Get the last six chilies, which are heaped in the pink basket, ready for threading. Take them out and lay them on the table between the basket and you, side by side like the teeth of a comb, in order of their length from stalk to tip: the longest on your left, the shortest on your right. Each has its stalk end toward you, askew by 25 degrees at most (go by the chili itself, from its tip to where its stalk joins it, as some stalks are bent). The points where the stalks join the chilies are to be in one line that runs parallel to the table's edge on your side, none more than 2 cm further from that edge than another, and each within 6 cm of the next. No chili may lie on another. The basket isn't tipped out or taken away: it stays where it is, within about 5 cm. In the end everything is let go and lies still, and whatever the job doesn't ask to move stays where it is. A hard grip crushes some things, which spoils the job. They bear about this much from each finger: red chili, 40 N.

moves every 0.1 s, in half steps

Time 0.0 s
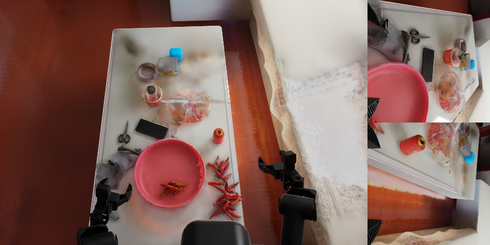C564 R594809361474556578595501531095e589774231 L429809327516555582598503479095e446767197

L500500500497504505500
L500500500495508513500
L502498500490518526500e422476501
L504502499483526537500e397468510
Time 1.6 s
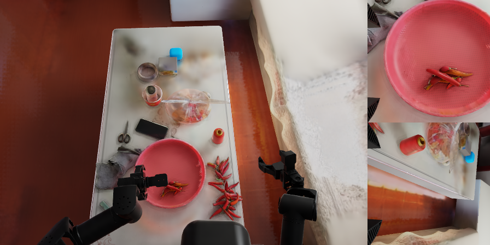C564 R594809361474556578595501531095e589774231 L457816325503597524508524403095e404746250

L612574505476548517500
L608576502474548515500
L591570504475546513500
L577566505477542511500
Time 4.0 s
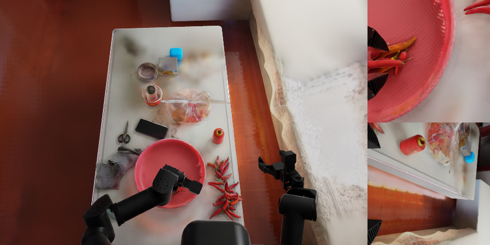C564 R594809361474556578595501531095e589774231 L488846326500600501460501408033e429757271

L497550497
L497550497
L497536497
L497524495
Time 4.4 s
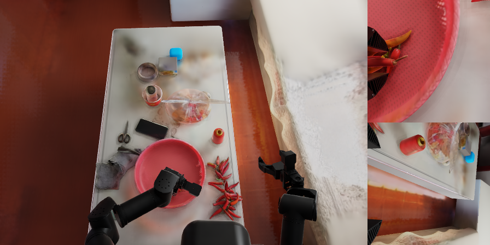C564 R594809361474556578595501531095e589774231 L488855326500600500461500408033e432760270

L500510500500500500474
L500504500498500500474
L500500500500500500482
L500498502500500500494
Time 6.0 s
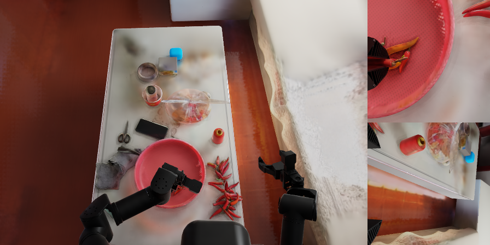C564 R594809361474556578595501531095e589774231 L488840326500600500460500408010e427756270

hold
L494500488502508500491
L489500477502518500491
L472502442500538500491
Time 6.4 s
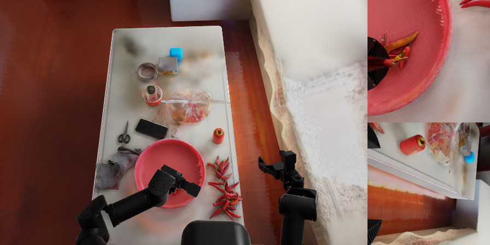C564 R594809361474556578595501531095e589774231 L486840322500600501451501413010e423754268

L459500417500552500492
L447502398498558502492
L449500392498560500504
L445500389500560500500
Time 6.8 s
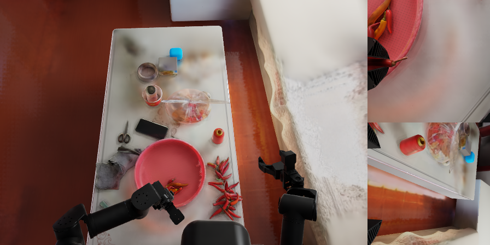C564 R594809361474556578595501531095e589774231 L475840302500600501419501441010e408746260

L445500387500560502490
L453504397498560502491
L457508408498560500492
L472532442498554500504
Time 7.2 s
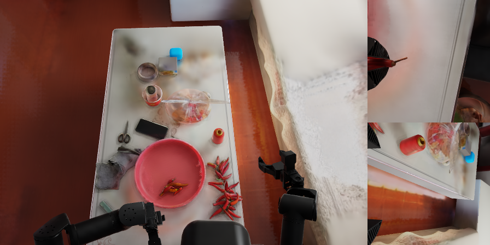C564 R594809361474556578595501531095e589774231 L466842283500600500402500482009e399738253

L485554468498550502500
L494566490500530500490
L497568497500512500491
L497558495500504502504
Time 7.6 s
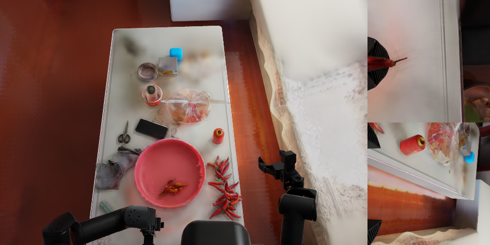C564 R594809361474556578595501531095e589774231 L465854281500600501400500501009e402742255

L499548494
L499530496498500500490
L498516498
L500506500500500500514
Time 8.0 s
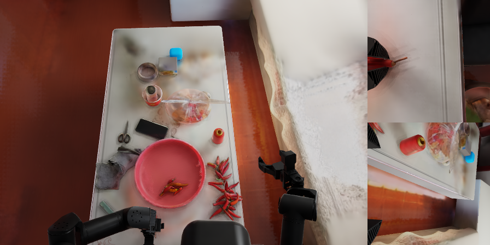C564 R594809361474556578595501531095e589774231 L464860280500600500400500501010e404745255

L502502498500500500513
L502502498500500500510
hold
hold
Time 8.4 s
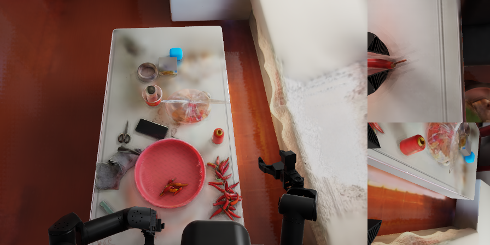C564 R594809361474556578595501531095e589774231 L465860280500600500400500501021e404745255

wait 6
L500480500
L500460500
L504430509500504500500
L505408515500508500500
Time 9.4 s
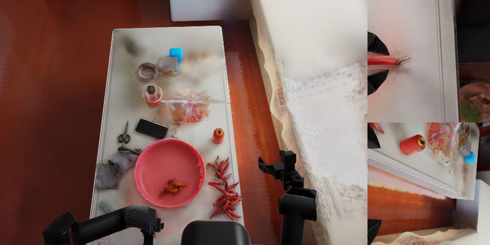C564 R594809361474556578595501531095e589774231 L464850280499600499400499503021e403742256

L513424552502524498511
L518448582500540498511
L522474614500550500508
L520490630500554500500
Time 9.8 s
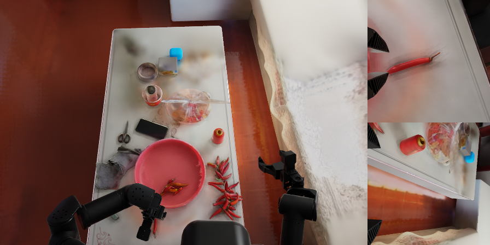C564 R594809361474556578595501531095e589774231 L468842296499600497406500535031e409740268

L519496633500554502500
L518496631499554504500
L517508615500550502500
L512520599500544502500
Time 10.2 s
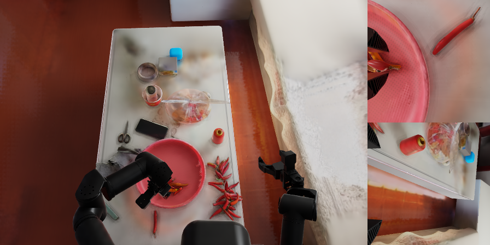C564 R594809361474556578595501531095e589774231 L473844320498600497427501568031e426738287

L505528559497528503500
L502526529500514502500
L494520509
L496510501
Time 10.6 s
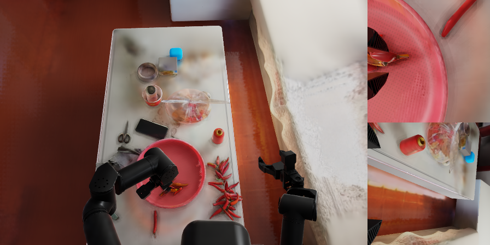C564 R594809361474556578595501531095e589774231 L473848326497600497434500575031e434737292

hold
hold
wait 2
L516502500497504503494
L531506499497506505494
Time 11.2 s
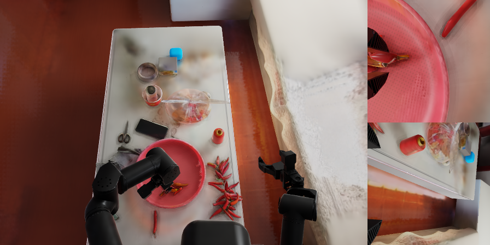C564 R594809361474556578595501531095e589774231 L475849326495600496435500576029e437738293

L531510501497506503495
L512516501497504503500
L500524500
L498532498
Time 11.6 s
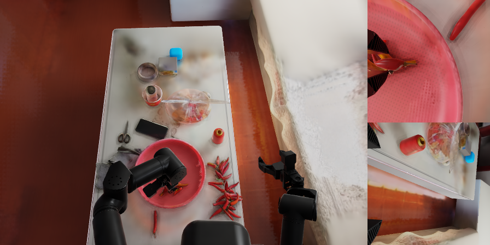C564 R594809361474556578595501531095e589774231 L478853326494600495438500578026e443739294

L495528497
L497520495
L500508500500500500482
L500504500500500500482
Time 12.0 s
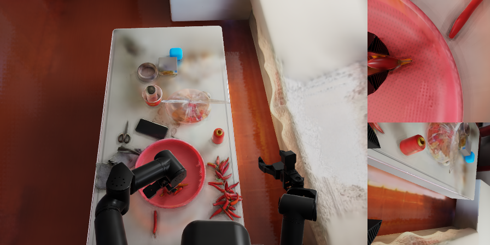C564 R594809361474556578595501531095e589774231 L478856326494600494437500578017e445741294

L500502498500500500488
L500500500500500500494
L500500500500500500495
L500500500500500500495
hold
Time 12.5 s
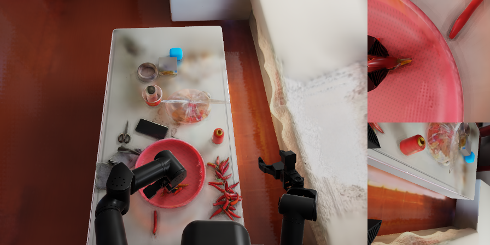C564 R594809361474556578595501531095e589774231 L478856326494600494438500578013e445741294

L500490498
L503482497
L510454492
L517432489
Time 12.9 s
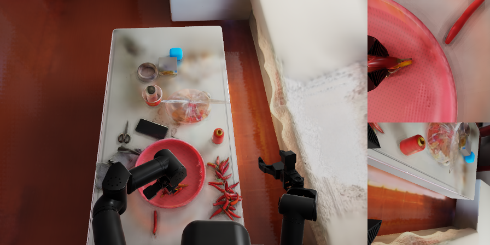C564 R594809361474556578595501531095e589774231 L479850324493600494437500578013e442739294

L520426494
L520432494e481466512
L513462499e491472512
L498488508
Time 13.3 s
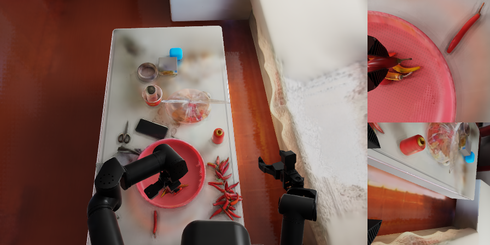C564 R594809361474556578595501531095e589774231 L482840323494600494437501578013e439735295

hold
hold
hold
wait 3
L502500492502492500490
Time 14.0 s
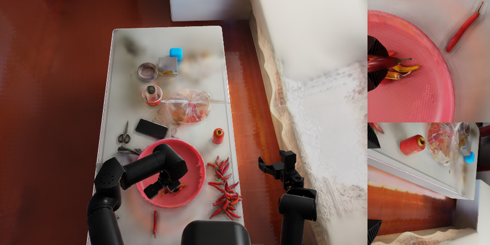C564 R594809361474556578595501531095e589774231 L481840323493600495437500577012e437735295

L501500486504484501490
L505502460507464497504
L507500442511450496500
L504504419509444496500e418538426
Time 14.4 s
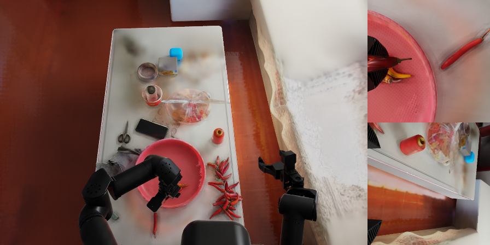C564 R594809361474556578595501531095e589774231 L482839315494600501417495555012e428741286

L511504408510444494500e420534416
L508504401510444494500
L511502398508444492500
L514504403508444490500
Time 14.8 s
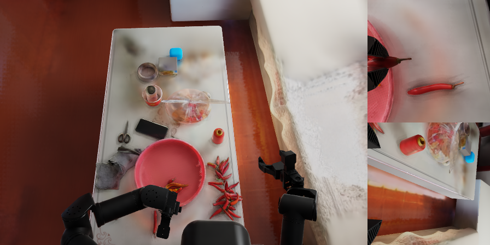C564 R594809361474556578595501531095e589774231 L483840298497600508401495514012e414747267

L511506406508444490500
L510532418506450491500
L507556434504454491500
L504568456501472494500
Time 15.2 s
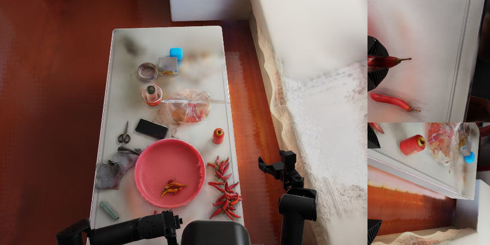C564 R594809361474556578595501531095e589774231 L484847285500599514402503479012e410753251

L498570473498488498500
L498558491
L497548495e519520488
L498530498e515516489
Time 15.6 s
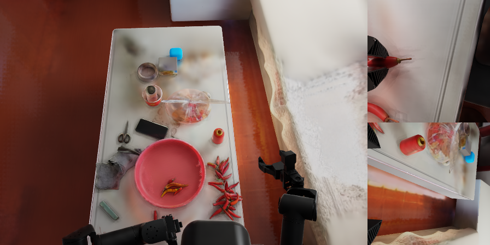C564 R594809361474556578595501531095e589774231 L484858283500599514403503476012e413757248

L498516498
L500506500500500502514
L500502498500500500512
L500502498500500500509
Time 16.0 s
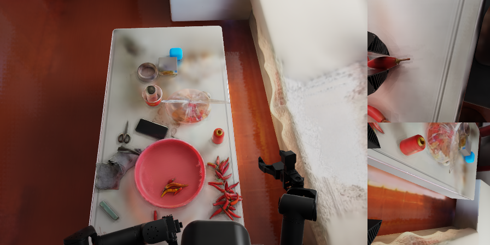C564 R594809361474556578595501531095e589774231 L484859283500599514403503476022e413758248

hold
hold
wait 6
L500480502
L500462502
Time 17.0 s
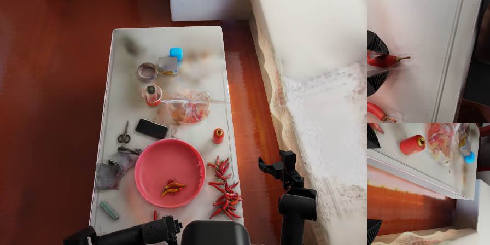C564 R594809361474556578595501531095e589774231 L484857282499599513403502476024e413757248

L503434505500496498500
L503414507500494498500
L505426524499476494508
L503448540496458491508
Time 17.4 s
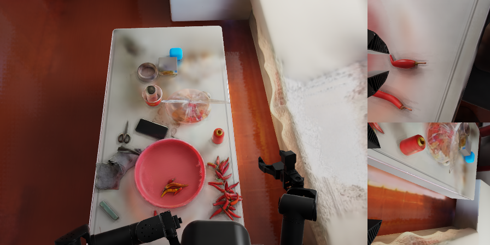C564 R594809361474556578595501531095e589774231 L484843285499599512407504463027e409754247

L497474557496448491506
L497492569496444491500
L495500575494442492500
L494500581493442494500
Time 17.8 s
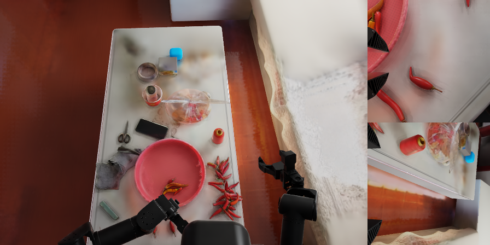C564 R594809361474556578595501531095e589774231 L483841300501600508431506428031e414757248

L496498583493442494500
L496498583493442494500e554534514
L496500583495442495500e560534518
L495504575493440496500
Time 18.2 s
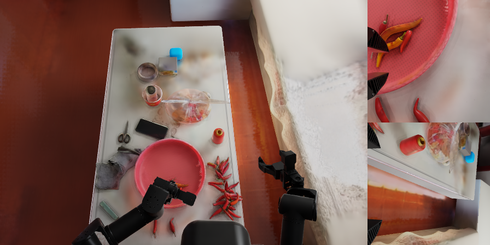C564 R594809361474556578595501531095e589774231 L482841316502600503468504405031e424764252

L495518558493446496500
L499530551495452497500
L496534526496470499500
L499528512498486500500
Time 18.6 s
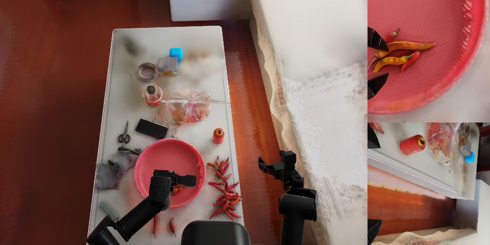C564 R594809361474556578595501531095e589774231 L482847324503600501496501400031e434768256

L498520502
L500512500
L500504500
L502502500
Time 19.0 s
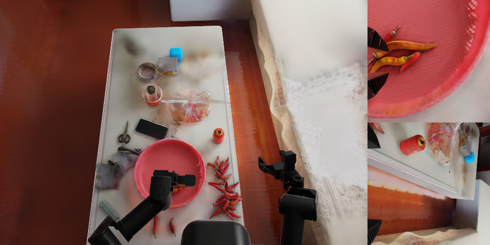C564 R594809361474556578595501531095e589774231 L482849324503600500498500400031e436768256

hold
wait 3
L502514502501506496495
L503530503502510492495
L496540499501506496500
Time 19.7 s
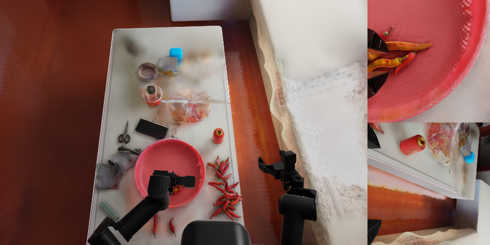C564 R594809361474556578595501531095e589774231 L483853325507600501493502400028e436768256

L495542497
L501532496
L503522497
L500512498498500500479
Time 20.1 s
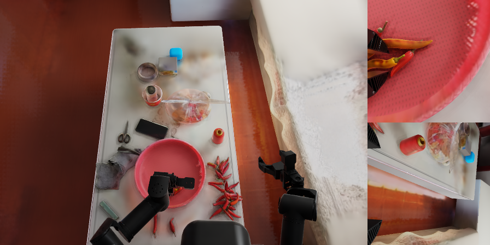C564 R594809361474556578595501531095e589774231 L483858326507600501493502400024e437769256

L499506496498500500479
L497506493498500502486
L497504495
L497504497
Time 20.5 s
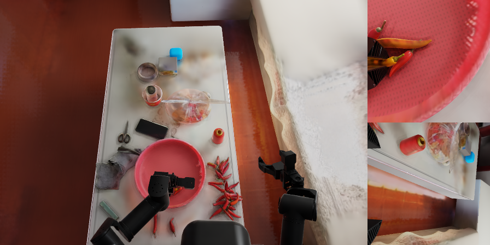C564 R594809361474556578595501531095e589774231 L483859325507600501493501400009e437769256

L497504497
L497502497
L497490497
L498478498
L502446502
L505420505
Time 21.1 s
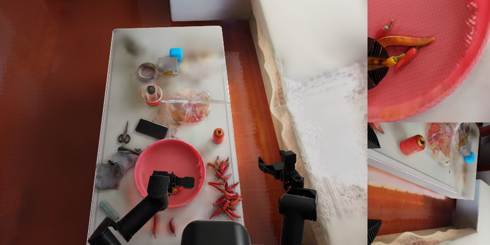C564 R594809361474556578595501531095e589774231 L482852324506600499493499400009e435768256

L504416509
L504420509
L504452509
L504482509
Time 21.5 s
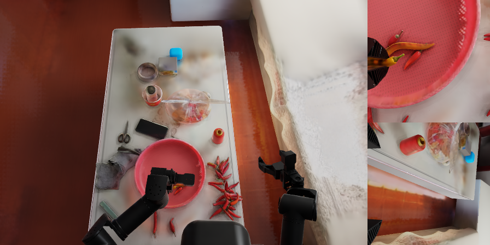C564 R594809361474556578595501531095e589774231 L482840324506600500493500400009e431766256

L503494505
L503494505
L503496505
L503496505
L501496504
L501496504
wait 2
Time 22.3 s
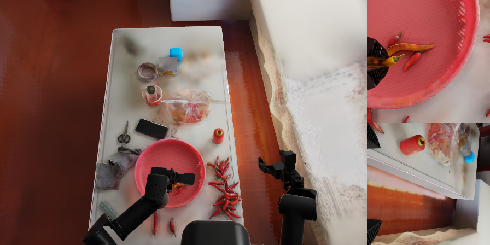C564 R594809361474556578595501531095e589774231 L482840325507600500493501400009e431766256

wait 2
L499500496502508500500
L500500492502516500500
L497502477502536500500
L495502468503552503500
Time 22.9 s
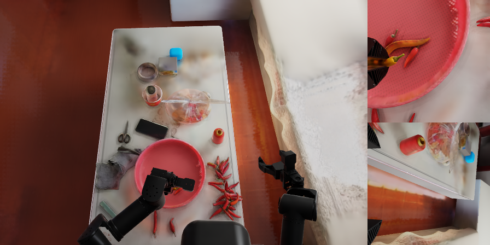C564 R594809361474556578595501531095e589774231 L482840322506600501473503404009e426764255

L488502454503556505500
L492500445503558503500
L489502438503558503500
L490502436503558505500
